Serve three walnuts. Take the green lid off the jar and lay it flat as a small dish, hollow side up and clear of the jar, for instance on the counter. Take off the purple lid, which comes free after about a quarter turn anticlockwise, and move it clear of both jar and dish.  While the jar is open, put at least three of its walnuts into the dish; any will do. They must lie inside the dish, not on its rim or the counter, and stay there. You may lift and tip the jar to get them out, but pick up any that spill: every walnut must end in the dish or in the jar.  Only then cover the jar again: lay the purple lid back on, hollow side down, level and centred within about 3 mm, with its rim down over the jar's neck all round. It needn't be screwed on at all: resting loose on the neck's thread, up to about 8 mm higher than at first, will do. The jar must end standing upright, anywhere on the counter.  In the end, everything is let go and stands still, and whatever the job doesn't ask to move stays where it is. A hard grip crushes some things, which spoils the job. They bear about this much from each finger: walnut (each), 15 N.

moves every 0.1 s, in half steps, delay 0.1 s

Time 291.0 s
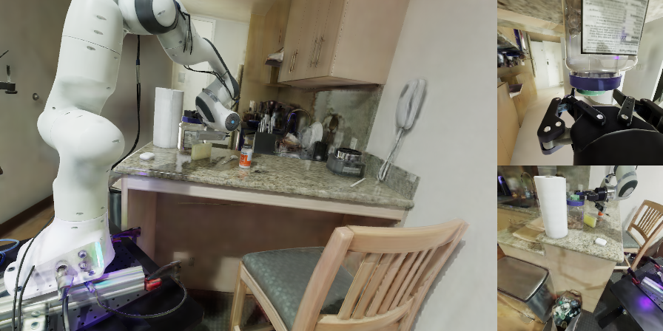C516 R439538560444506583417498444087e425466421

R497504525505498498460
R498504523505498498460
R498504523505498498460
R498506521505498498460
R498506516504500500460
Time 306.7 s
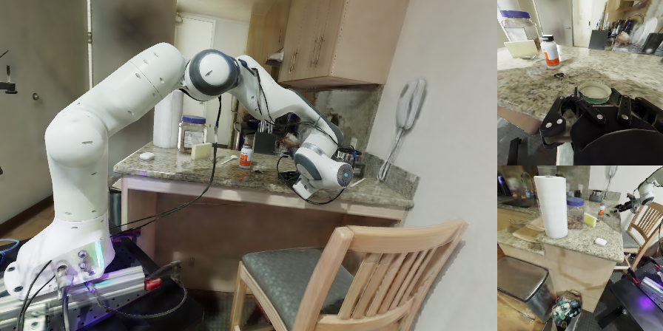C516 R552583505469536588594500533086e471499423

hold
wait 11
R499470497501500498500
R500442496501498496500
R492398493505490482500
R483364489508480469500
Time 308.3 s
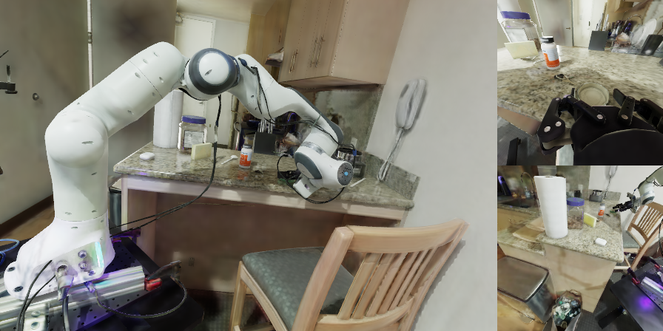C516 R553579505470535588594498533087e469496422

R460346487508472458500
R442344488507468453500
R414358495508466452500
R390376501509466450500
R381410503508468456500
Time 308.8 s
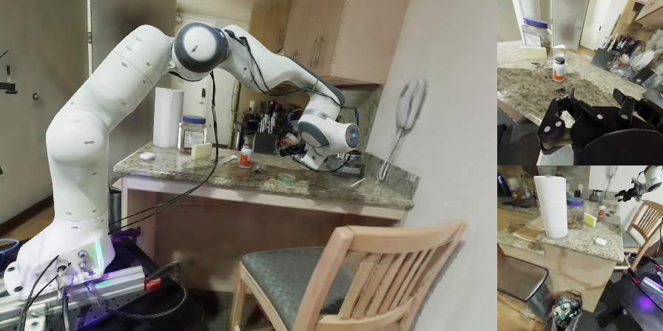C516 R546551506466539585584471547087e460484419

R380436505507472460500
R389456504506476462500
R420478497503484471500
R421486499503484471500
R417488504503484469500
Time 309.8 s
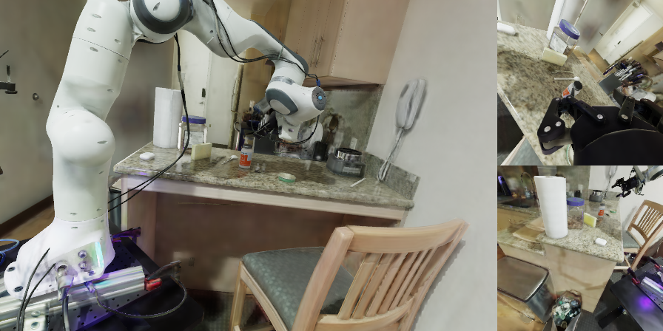C516 R515540514461545580556443560087e439468413

R425496510504484472500
R421498510503484471500
R420500512503482469500
R411504515505480465500
R429502511503484471500
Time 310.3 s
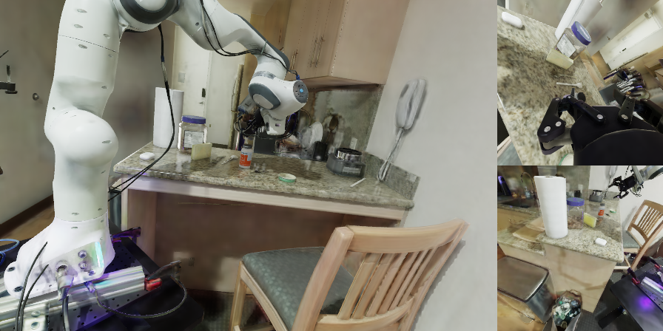C516 R501540519460548578541433562087e431464410

R427502512503484469500
R424502514504484467500
R414504518505480464500
R431502512505484470500
R428504513505484470500
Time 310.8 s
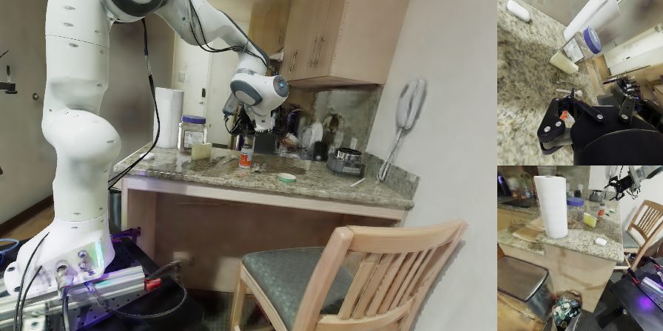C516 R486541524461552576524426563087e424461407

R428504513506482468500
R419506520507480464500
R436502516505484470500
R433502519507484471500
R432502521508484469500
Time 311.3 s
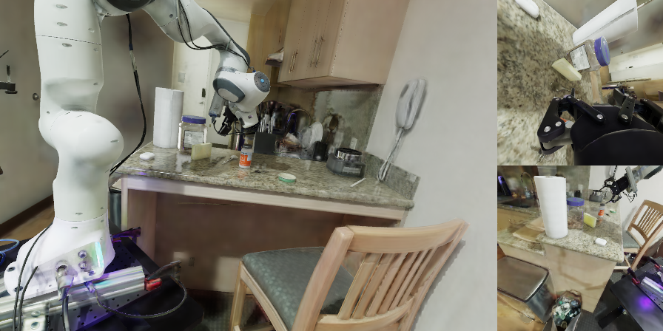C516 R473543528462556573506423563087e418460404

R423502526509482465500
R438498521508486473500
R440498522508486473500
R447496520510486474500
R451496522510488474500
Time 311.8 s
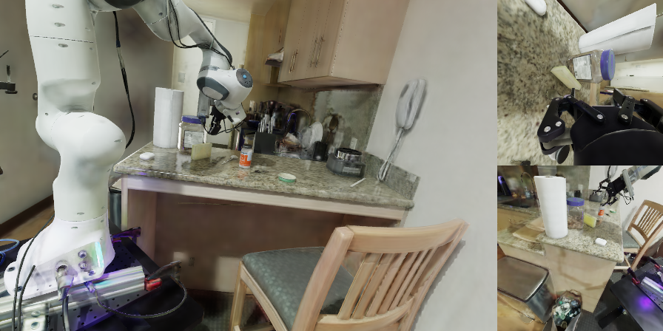C516 R461546532464560571489421561087e414459402

R453496521509488478500
R464494516507490481500
R472492513506492485500
R479490511505494487500
R481490510506496490500
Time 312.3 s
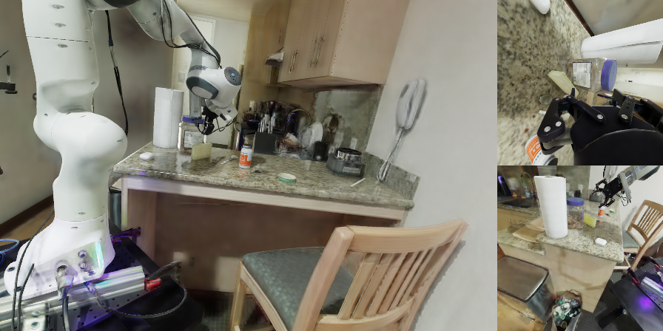C516 R454547535465561571480421558087e412459402

R481490510506496490500
R483490511506496490500
R482490512506496490500
R483490511505496491500
R488490508505496491500
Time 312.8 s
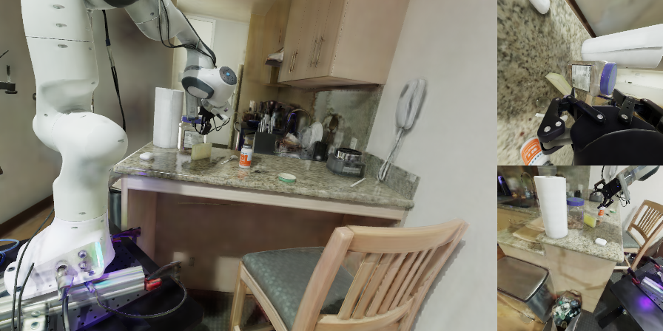C516 R450547536466562571477421557087e412459402

R493488506505496493500
R498486506505498493500
R499486504505498493500
R498486506505498493500
R498486506505498493500
R499488504504498495500
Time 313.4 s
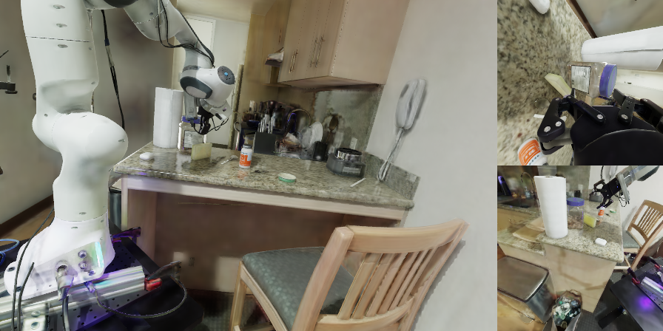C516 R449547537466562571476421557087e411459402

R499492502
hold
hold
hold
hold
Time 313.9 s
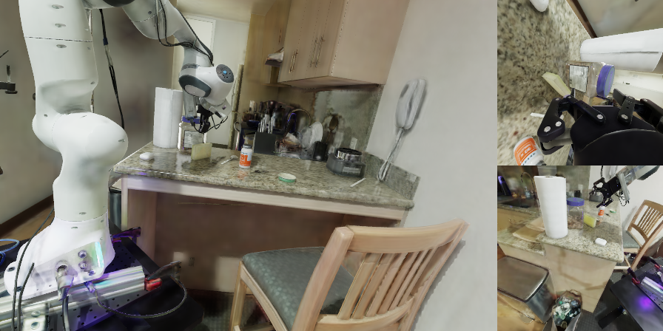C516 R449546537467561572474421555087e411459401

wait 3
R482504514
R461506528500504500500
R444510540
R433514547497506501500
R433518547497506501500
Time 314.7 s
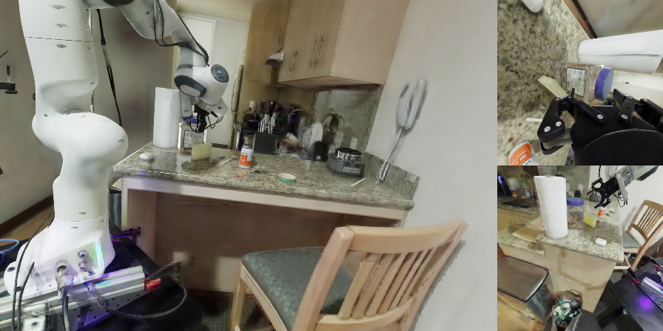C516 R443546541468561573474421555087e410459402

R440522545497506503500
R458530535497504503500
R477538527497504503500
R492542521
R500544517
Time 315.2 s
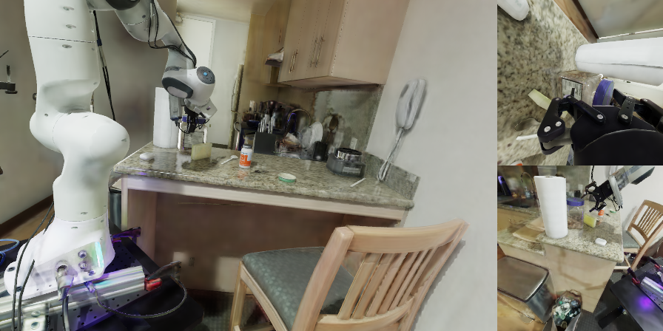C516 R435551545470562573476421557087e409459405

R501532515
R499520515
R505512508
R514512503
R526512499
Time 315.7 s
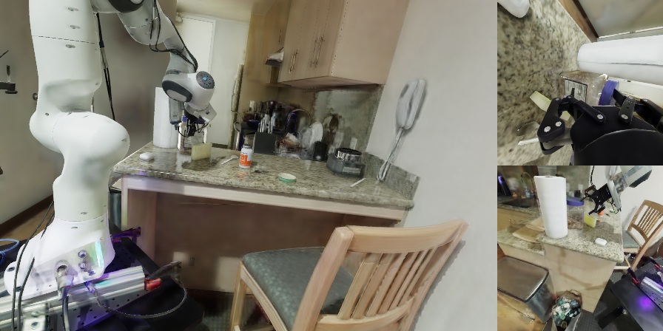C516 R435553545470561573476421556087e410460406

R540512496
R550512498
R554512499
R551512507
R550512515497494503500
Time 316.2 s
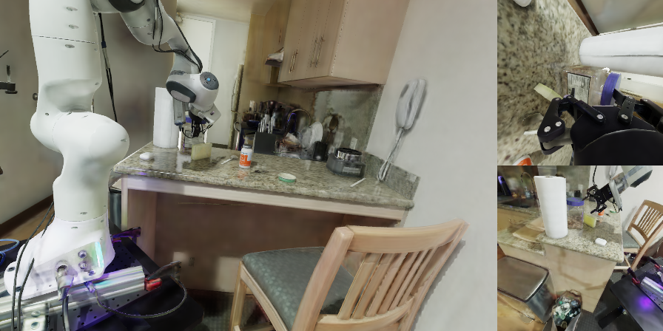C516 R443553544473561574477421557087e411460407

R546512526497494503500
R545512534499494504500
R539512543499494504500
R537512549497492503500
R530512550497492503500
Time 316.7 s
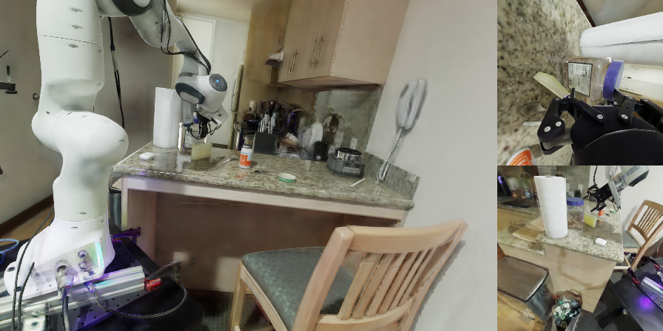C516 R450553547473561575477421556087e414461410

R525512552497494503500
R517512545496494505500
R512512537496494505500
R507512526496496505500
R504512519496496505500
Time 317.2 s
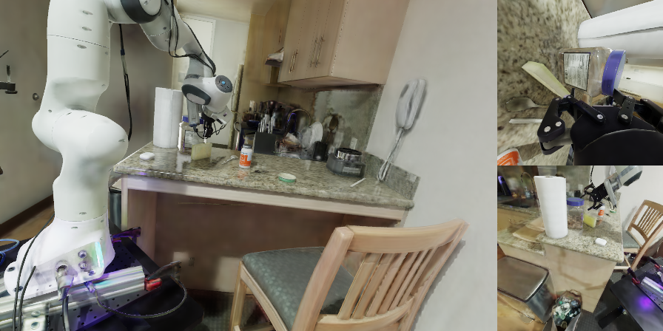C516 R453553553472560575476420555087e417462415

R502500511494496504500
R500488506494496504500
R494468498505496508500
R488450491518496515500
R482440476533496521483
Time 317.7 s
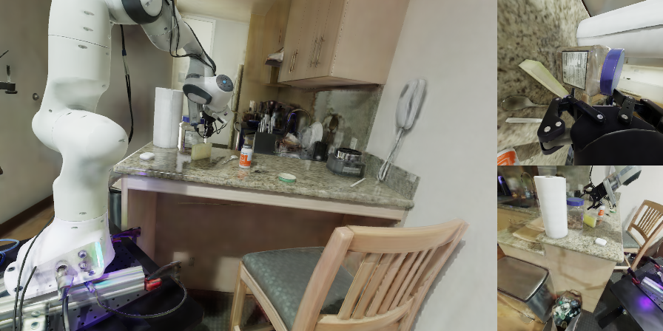C516 R452551554471558576477419554087e417462414

R478438457543496521483
R477454448542496518469
R478468446537496516480
R477478455531496514484
R480482464526496510490
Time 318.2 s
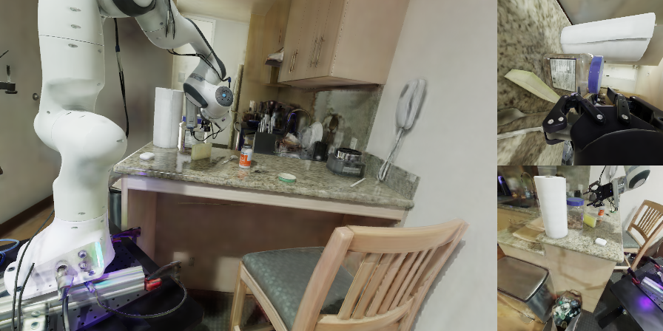C516 R450544549466538586486407535059e416460409

R484484475519496507500
R488490480517496506481
R491492486517496506481
R492498486516496508484
R494502487516496508494
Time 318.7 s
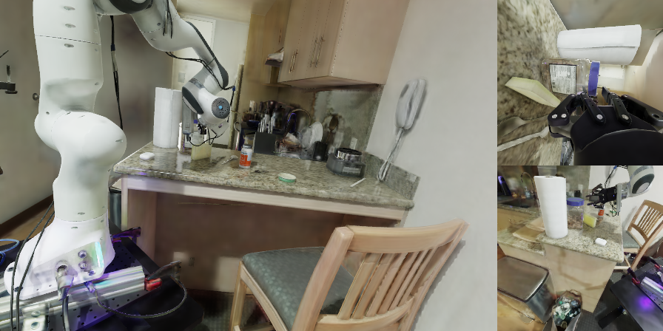C516 R448545545465527590490404525035e415460407

R497500490512496507500
R498498495509496504500
R500494500507496503500
R499492504505496504500
R500492504505496504500
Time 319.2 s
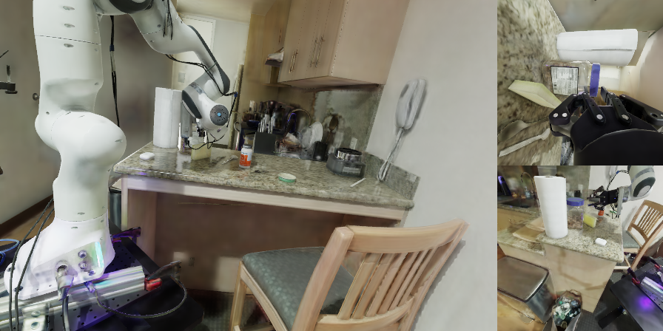C516 R447546543464523590491403521036e415460407

R501494503505496504500
R503496503
hold
R500502504
R498502506
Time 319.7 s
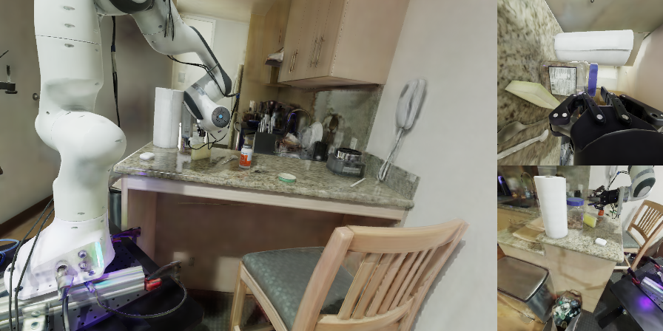C516 R447545543463520590492402519036e416460407

R498500506
R498498506
R499498504
hold
hold
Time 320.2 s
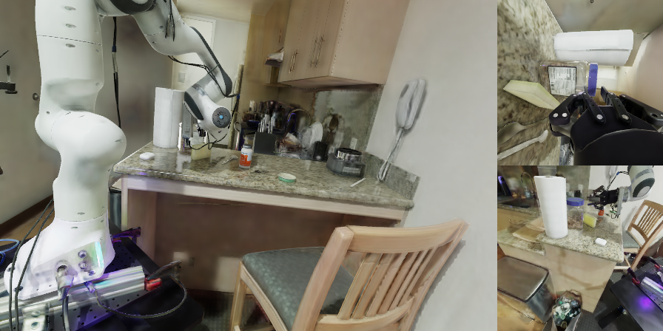C516 R447544543462520590492402518036e416460408

hold
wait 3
R499504508
R499504515
R497504520
R500504517
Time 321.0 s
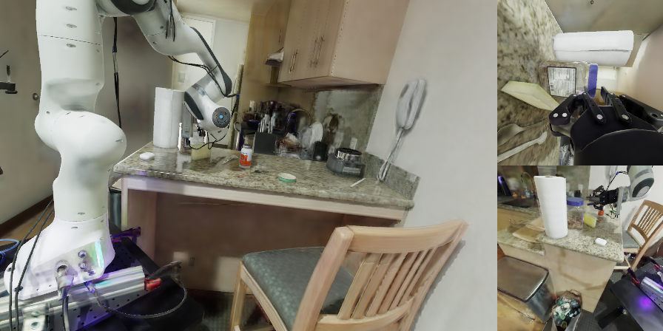C516 R446545545461520590492402518036e417460408

R499504519
R499504519
R501504515
R499502515
R499502515
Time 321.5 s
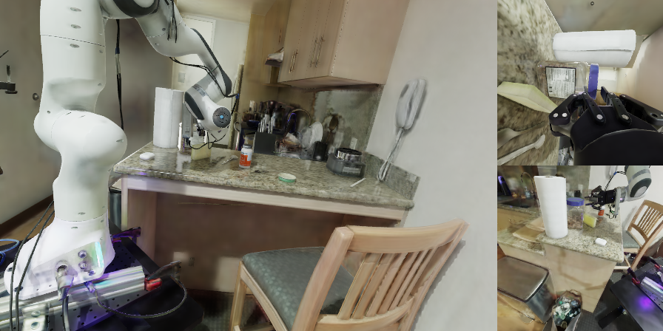C516 R446545547461520590491402518036e417461410

R499500513
R499500513
R500500511
R501500509
R502500507
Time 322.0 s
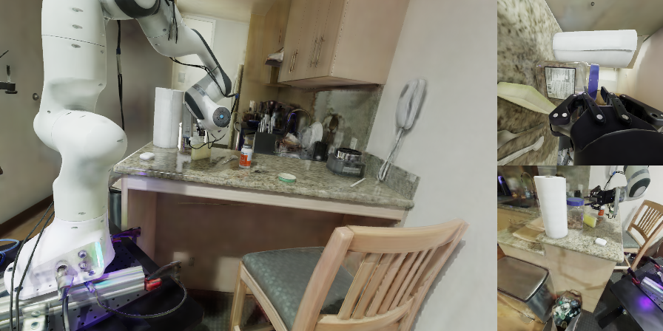C516 R445545548460521589491402519036e418461411

R502500507
R502500507
R500500504
hold
hold
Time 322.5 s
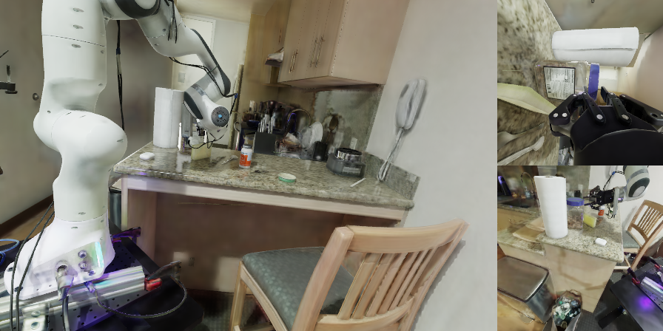C516 R445545549462521590492402519036e417461411

hold
hold
R503498499500500500482
R503498499500500500482
R503498499500500500484
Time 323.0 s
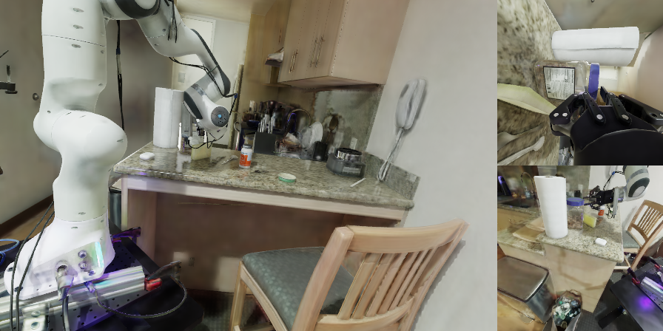C516 R445545549462521590492402519023e417461411

R501500498500500500495
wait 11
R498498499
R498496499
R499490497
R499486497
R500478496
R500472496
R500464494
R500460494
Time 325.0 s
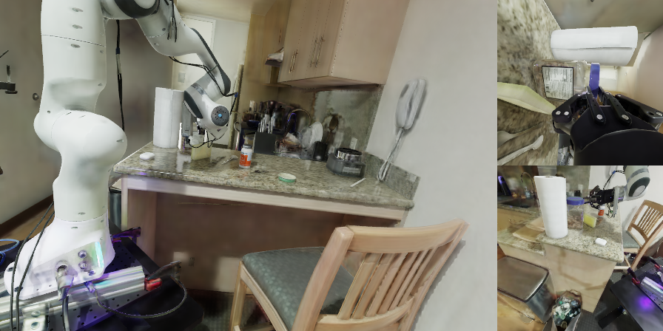C516 R446543549462520590492402518021e417461410

R500456494
R500454494
R498466493
R498478495
R496488494
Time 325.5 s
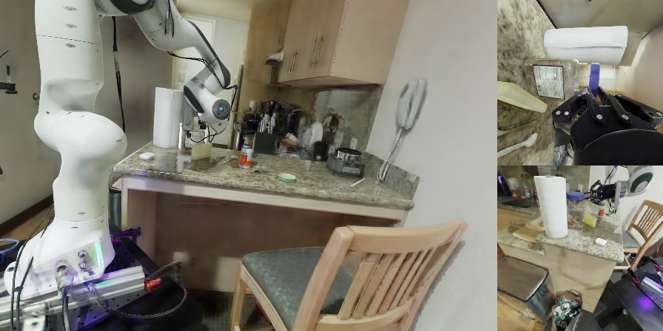C516 R446537549463519591492402518021e415460408

R496494494
R495496496
R495496496
R495494496
R497494497
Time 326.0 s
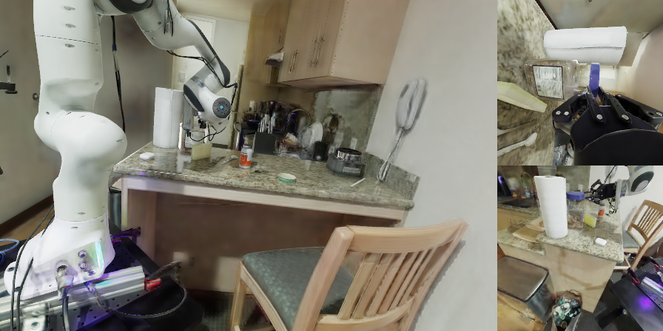C516 R446537548462520590492402519021e415460407

R496496499
hold
hold
R498504499
R498504499
R498504499
R498504499
R498504499
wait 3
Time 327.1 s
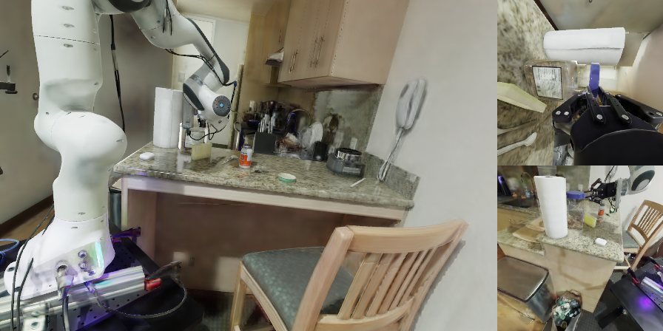C516 R446536548462521590492402519021e414460406

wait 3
R510498485
R522496470
R540494447
R554488427502502501490
R550482425
R549480418
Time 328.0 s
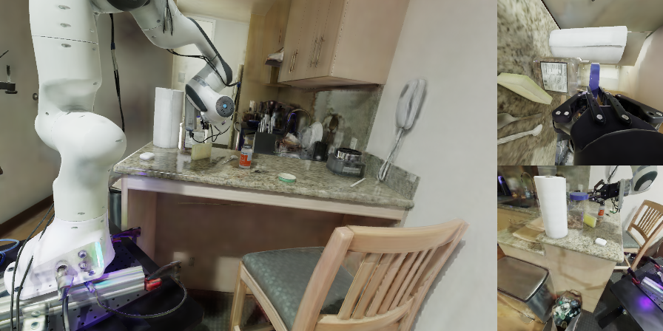C516 R453538542464523590491403521021e414459404

R546480415
R546482413
R552484411503500503490
R554486409
R551486412
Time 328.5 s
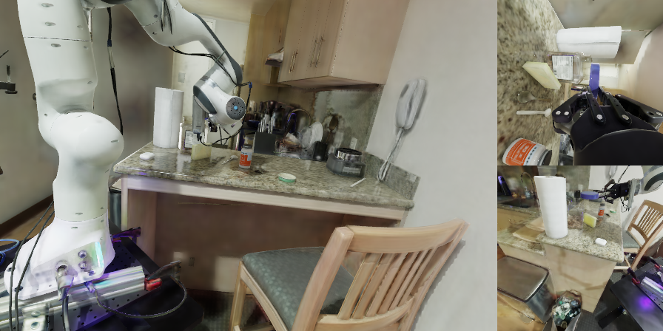C516 R463537528465523591491403521021e414459398

R551488412505500504490
R553490413505500504490
R551492417505500504490
R553496418
R553498418
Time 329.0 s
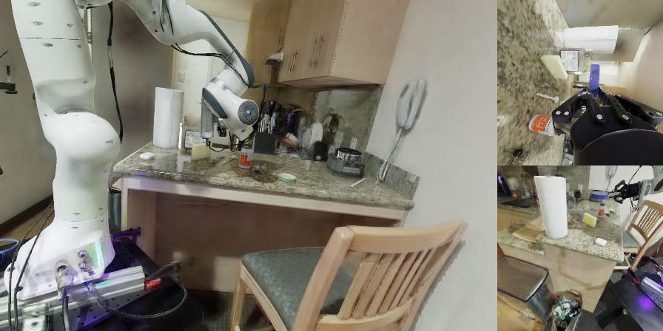C516 R474538514466523591492403521021e414459395

R554500420
R556508421
R560514422
R560520427
R565526431504498500490
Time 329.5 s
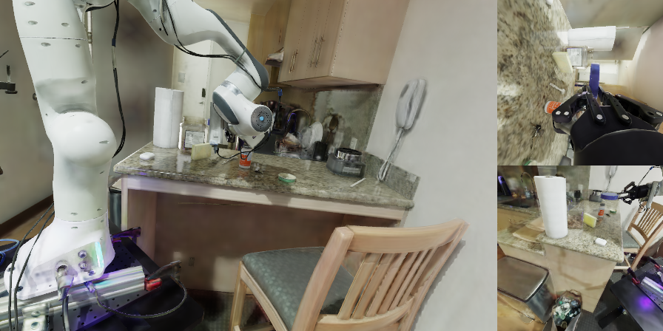C516 R483540499467522592493402521021e417459394

R568532434
R569534439
R568542440505498498490
R568550440505498498490
R565554443505498498490
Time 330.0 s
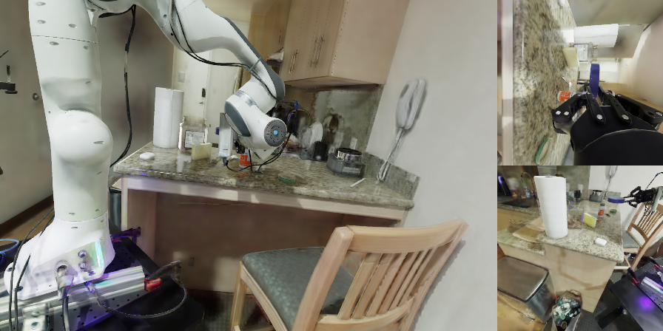C516 R494547488468522592494402521021e424460396

R559564448505496498490
R557570453505496498490
R551574457505496498490
R546580464505496498490
R540586468505496498490
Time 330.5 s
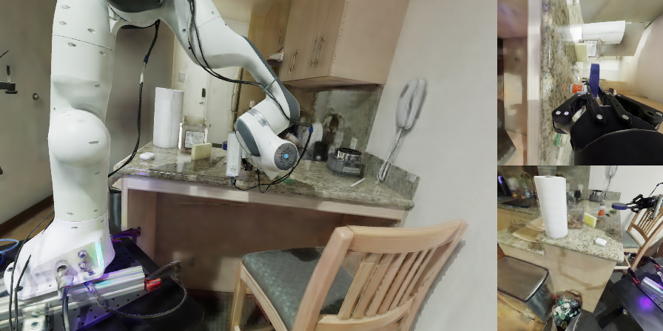C516 R502559480469522593494402521021e435464402

R533572474505496498490
R529568481507496498490
R527560487507496498490
R523548490507498498490
R522540493507498498490
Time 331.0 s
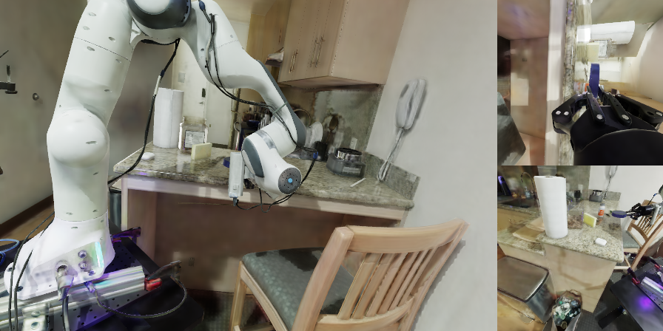C516 R504574476467523592494403523021e445469407

R521532495510500497490
R520522497510500497490
R518518498510502497490
R518514498510502497490
R517512500510502497490
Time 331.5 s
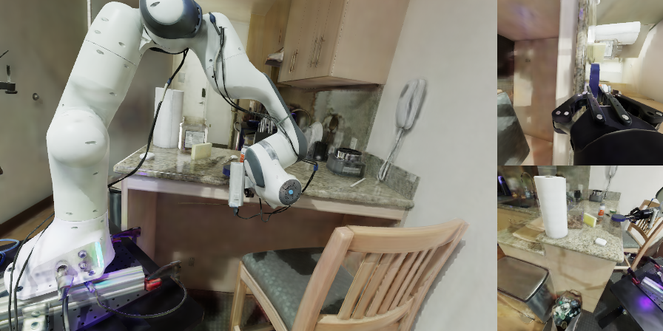C516 R505580476467524591494403523021e450473410

R517510500509502499490
R517512500509502499490
R515506499510502497490
R515504499510502497490
R515506499510502497490
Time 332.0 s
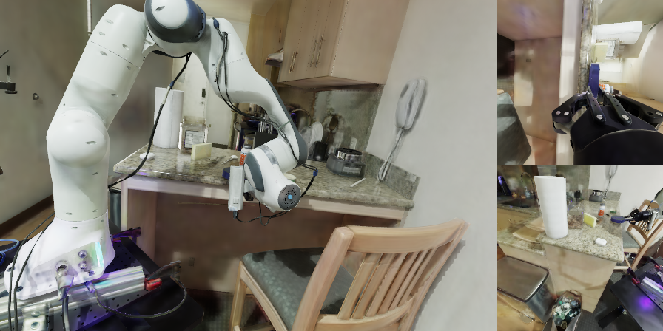C516 R505582476467523591494403522021e452474411

R515504499509502499490
R515504499507502498490
R515504499507502498490
R515504499507502498490
R515504501507502498490
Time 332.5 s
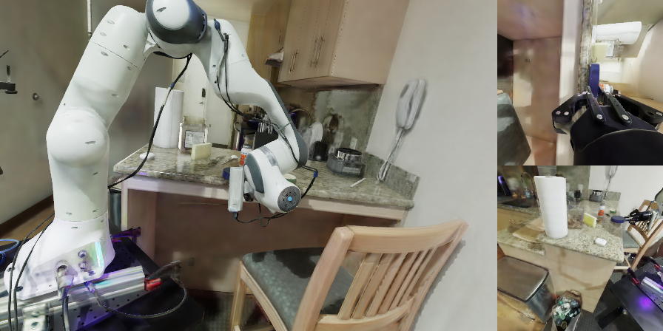C516 R505582476467522592494403522021e453474411

R515502501505502498490
R513502501
R508500501
R504498500
hold
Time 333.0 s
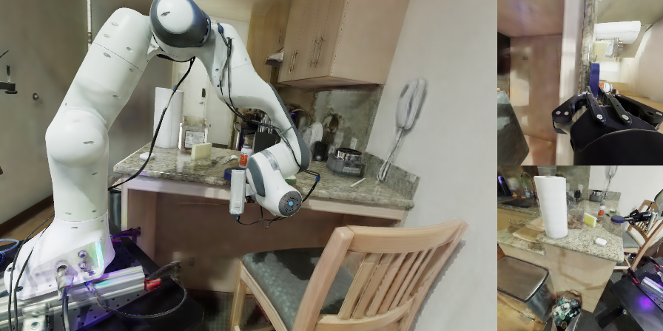C516 R507583476468520592493402519021e454476412

hold
hold
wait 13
R496500500500500500524
R496500500500500500524
R497502501500500500524
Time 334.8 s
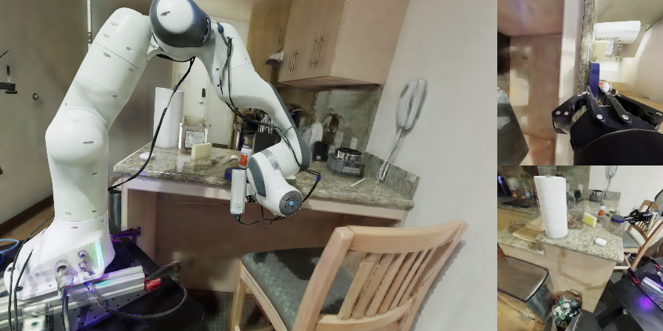C516 R507583476468520593493402519031e454476411

R498502499500500500515
R500502500500498500505
hold
hold
hold
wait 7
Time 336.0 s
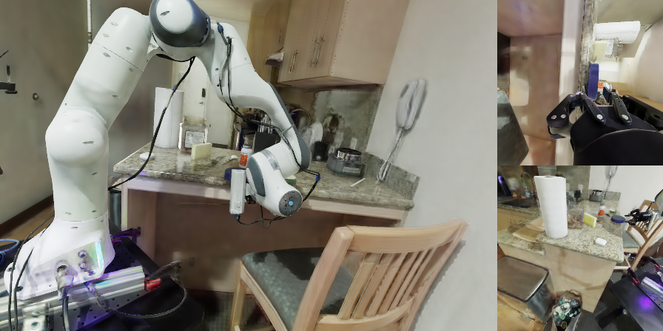C516 R507583476468520592493402519046e454476411

hold
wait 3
R503502493
R506500485
R509500476
R514498465
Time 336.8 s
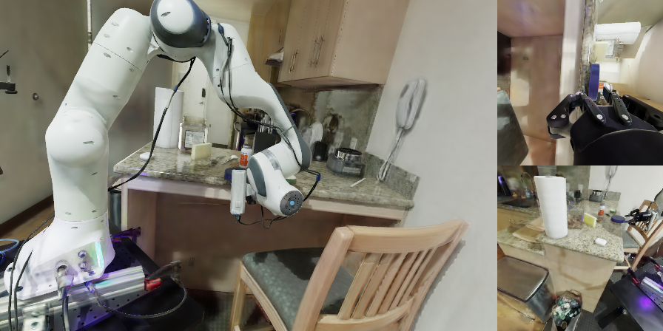C516 R507583475467521592493402519046e454476411

R514468463500502500500
R513440466498504499500
R503396482491504496500
R490358498484504496500
R470336523478506496500
